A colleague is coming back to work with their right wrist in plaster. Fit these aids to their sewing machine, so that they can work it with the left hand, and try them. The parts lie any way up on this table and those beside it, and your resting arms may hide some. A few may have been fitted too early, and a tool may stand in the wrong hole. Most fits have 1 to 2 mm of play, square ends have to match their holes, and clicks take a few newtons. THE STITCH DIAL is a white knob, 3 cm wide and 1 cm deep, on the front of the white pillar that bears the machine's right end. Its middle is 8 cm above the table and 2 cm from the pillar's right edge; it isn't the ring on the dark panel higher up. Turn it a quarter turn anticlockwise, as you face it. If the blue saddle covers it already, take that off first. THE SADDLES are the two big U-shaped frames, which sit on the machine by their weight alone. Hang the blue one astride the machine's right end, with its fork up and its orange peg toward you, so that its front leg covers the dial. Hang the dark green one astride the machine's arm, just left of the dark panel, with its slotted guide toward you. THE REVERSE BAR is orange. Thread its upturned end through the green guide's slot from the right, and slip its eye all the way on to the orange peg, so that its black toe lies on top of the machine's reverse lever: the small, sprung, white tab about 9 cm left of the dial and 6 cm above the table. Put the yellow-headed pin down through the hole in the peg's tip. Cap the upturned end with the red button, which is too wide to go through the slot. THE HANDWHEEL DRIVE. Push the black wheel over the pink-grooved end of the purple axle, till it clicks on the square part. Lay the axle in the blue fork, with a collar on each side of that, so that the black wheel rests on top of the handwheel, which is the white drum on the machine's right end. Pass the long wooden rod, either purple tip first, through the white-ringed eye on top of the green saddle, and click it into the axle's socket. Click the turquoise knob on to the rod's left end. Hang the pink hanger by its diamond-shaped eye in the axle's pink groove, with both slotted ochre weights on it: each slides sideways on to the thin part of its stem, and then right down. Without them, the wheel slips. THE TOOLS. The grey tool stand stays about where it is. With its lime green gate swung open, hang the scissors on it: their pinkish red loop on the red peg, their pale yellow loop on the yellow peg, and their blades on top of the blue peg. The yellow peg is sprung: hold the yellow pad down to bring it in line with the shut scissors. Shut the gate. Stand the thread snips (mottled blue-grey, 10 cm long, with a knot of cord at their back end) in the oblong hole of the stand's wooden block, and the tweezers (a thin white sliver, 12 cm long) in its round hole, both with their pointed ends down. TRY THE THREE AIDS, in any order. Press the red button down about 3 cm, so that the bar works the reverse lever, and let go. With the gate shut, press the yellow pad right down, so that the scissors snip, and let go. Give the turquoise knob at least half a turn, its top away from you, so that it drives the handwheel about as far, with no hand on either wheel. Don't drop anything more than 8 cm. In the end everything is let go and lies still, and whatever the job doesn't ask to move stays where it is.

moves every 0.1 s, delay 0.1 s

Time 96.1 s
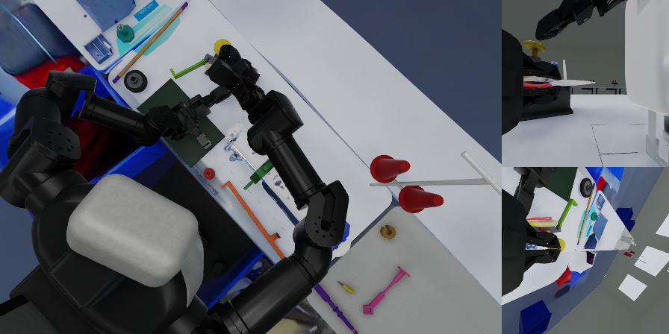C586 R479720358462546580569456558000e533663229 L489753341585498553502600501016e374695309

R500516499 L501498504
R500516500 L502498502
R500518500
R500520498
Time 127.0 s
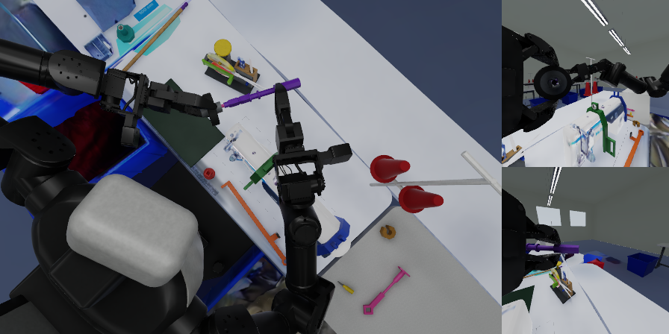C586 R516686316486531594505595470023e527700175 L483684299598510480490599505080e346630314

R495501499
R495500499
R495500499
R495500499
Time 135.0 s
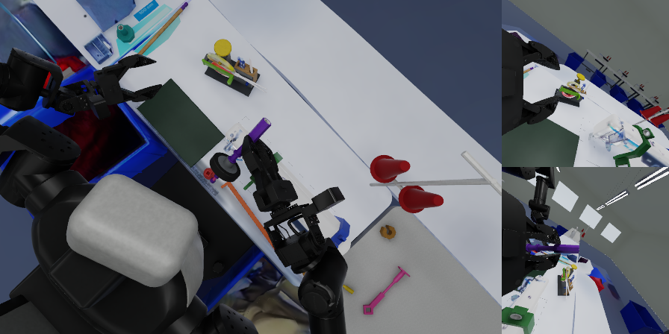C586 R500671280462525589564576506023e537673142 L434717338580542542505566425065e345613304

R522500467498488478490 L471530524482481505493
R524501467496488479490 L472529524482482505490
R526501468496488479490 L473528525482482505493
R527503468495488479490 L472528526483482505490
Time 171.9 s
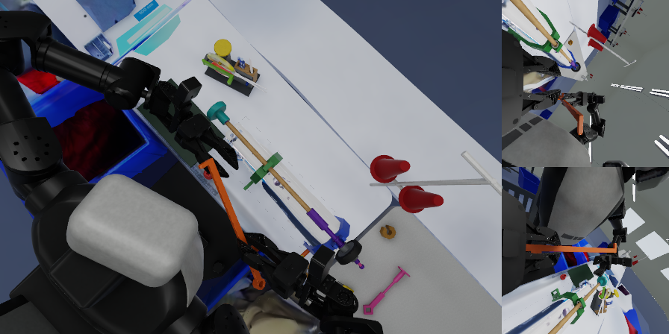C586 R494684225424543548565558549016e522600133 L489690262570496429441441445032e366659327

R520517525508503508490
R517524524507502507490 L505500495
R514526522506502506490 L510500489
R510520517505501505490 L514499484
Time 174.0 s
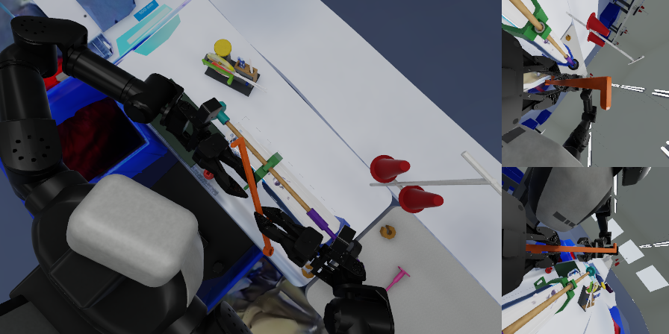C586 R504696239422525557559559555016e538630133 L501689249570496429441441445032e379668329

L504499497
L504499497
L504500497
L504500497
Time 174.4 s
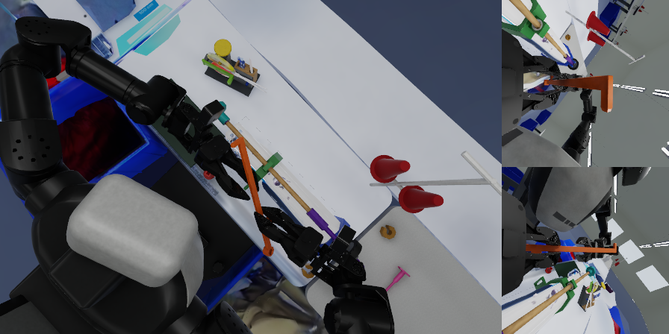C586 R504696239422525557559559555016e538630133 L502689248570496429441441445032e381669329

L504499497
L504499497
L504499497
L504499497
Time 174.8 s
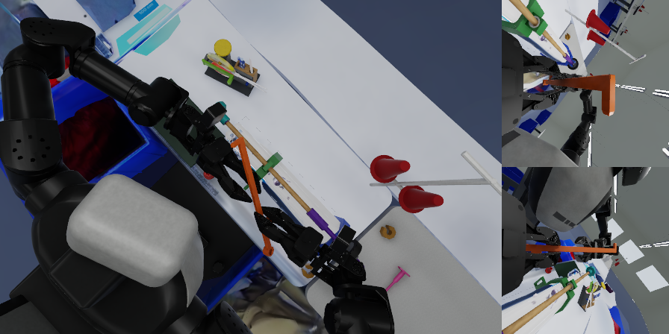C586 R504696239422525557559559555016e538630133 L504689246570496429441441445032e382670329

L504499497
L502500499500500499468
L501500500500499499468
L501500500500499500478
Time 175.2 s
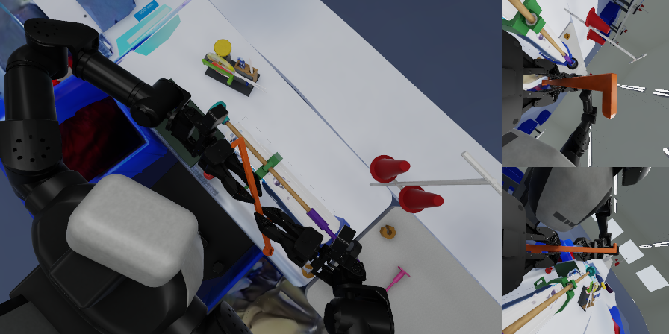C586 R504696239422525557559559555016e538630133 L505688246570496429441441445020e384670329

L500500500500500500485
L500500500500500500485
L500500500500500500485
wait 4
R500501500500500500514
R500501500500500500514
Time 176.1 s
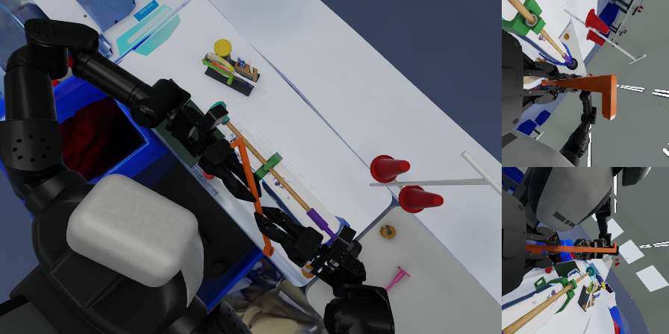C586 R504696239422525557559559555016e538631133 L505689246570496429441441445016e384670329

R500500500501500500511
R500500500501499500505
hold
hold
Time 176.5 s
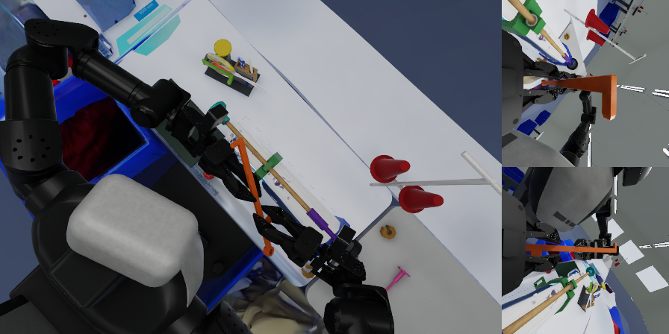C586 R504696239422525557559559555027e538631133 L505689246570496429441441445016e384670329

hold
R508497494
R515495489
R525494483
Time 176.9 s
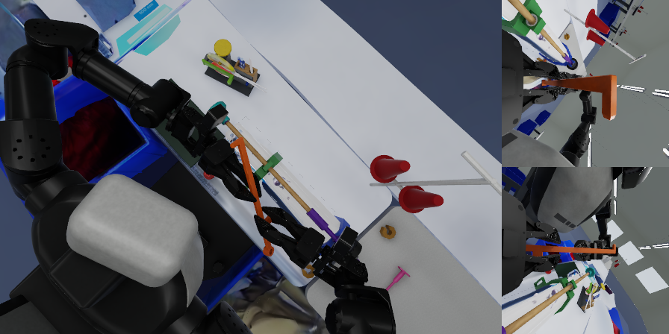C586 R505695237421524556558559556028e538629133 L505689246570496429441441445016e384670329

R530491479
R531498476499500496500
R529504474498499494500
R526516468498497491500 L502508494496498502490
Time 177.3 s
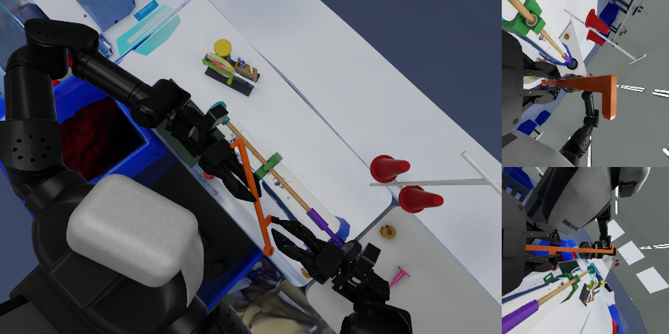C586 R516693228421527556559558556028e536622133 L505689246570496429441441445016e384671329

R525526463498495487500 L504517488493496504490
R524530460497495486506 L504533479489494507490
R524529460497495486506 L506540474486492509490
R524529459497494486506 L505546469483491511490
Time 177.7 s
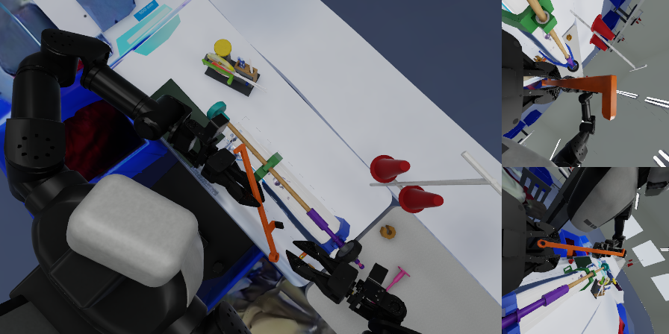C586 R526703213424542549565548560030e535619133 L508696241576493436449432447016e386679325

R525529459497494486500 L505547468483491511490
R527529461497495486500 L505548467483491511490e502548457
R528529462497495486500 L506547467483490511490e500546451
R530530465497494486500 L508546469483489511490
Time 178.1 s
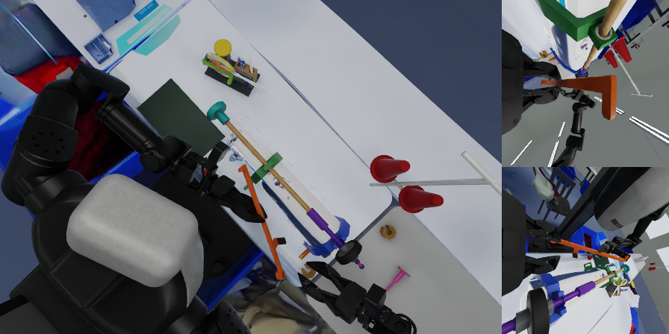C586 R536716196430560540567536564034e534619132 L511715229586491449467415460016e389697311

R532530467497494486500 L508546469483490510490
R535530470498495486500 L507547468483491510490
R537530471498495485500 L506547467483491511490
R539530475497494485500 L506543470485491510490e498521440
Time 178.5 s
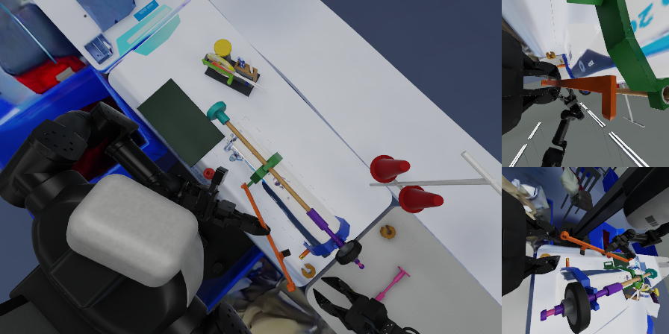C586 R550728182441575531568524570034e535625131 L515733218593493465485403479016e391710291

R541529477497494486500 L506540472486491509490e497516441
R543527481499495486500 L506536480488492508490
R545527481499495486500 L504530483491494506490
R545527482498495486500 L506523495495496503490
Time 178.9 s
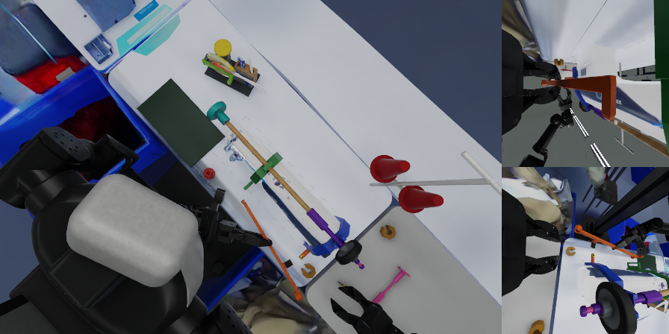C586 R566741171455587522565514575034e537634131 L517748208597498476497400496016e391716272

R545528483498495485500 L507520503498498502490
R541526486499495487500 L513517514
R537524488499496488500 L518514519
R528522492500497491500 L518509520
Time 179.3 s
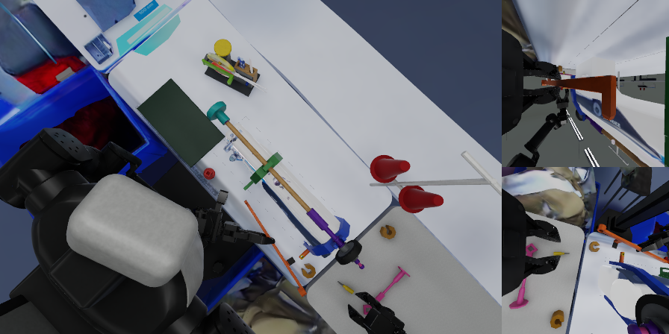C586 R583752163471594516560505580034e538647132 L521756210598500478500400500016e395717267

R520519496500498494500 L514507516
R510518501501500496500 L507504507
R503516505 L503501503e499500497
R499509503
